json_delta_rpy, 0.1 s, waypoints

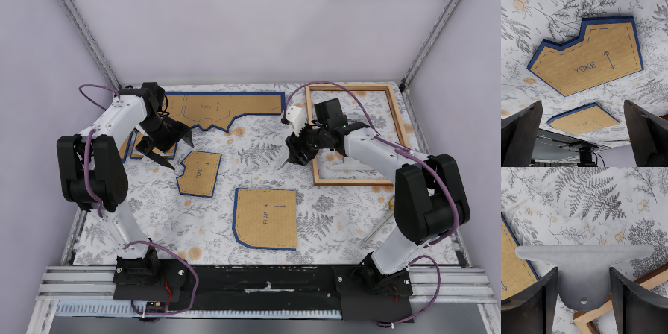R 355 -96 98, 31 63 -71, 88 -48 -4, 51. L 333 257 100, 4 -11 -99, 85 -52 9, 86. Camera -126 1 855, 49 4 -87, 4 -100 -2

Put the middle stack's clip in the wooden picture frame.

{"right": {"position": {"x": 31.7, "y": -79.9, "z": 9.9}, "rotation": {"roll": -1.2, "pitch": -1.2, "yaw": -18.5}, "grip": 0.13}, "left": {"position": {"x": 4.7, "y": 41.6, "z": -7.0}, "rotation": {"roll": 5.6, "pitch": -1.6, "yaw": -23.5}, "grip": 1.00}}
